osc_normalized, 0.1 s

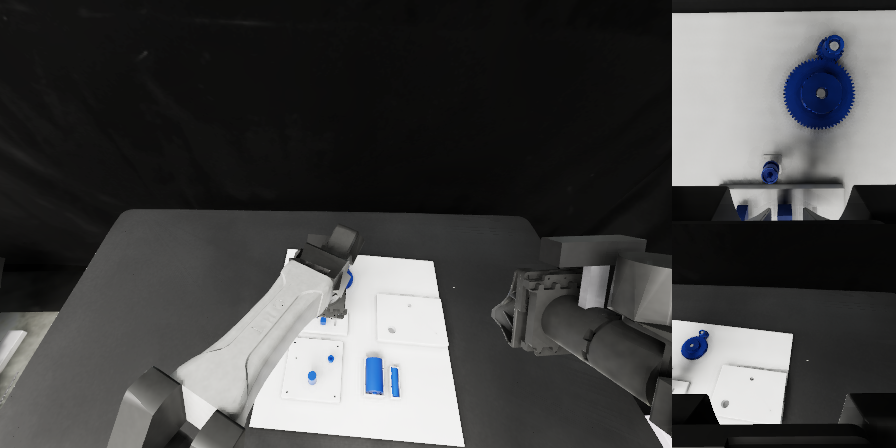R 334 -248 233, 75 2 -66, 3 -100 0, 31. L 419 20 33, 30 -3 -95, -12 -99 -1, 27. Camera 187 33 632, 63 -6 -77, -5 -100 4

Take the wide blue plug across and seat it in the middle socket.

[0.000, 0.000, 0.000, 0.000, 0.000, 0.000, 0.19, 0.002, -0.001, 0.071, 0.001, -0.004, 0.003, 0.30]
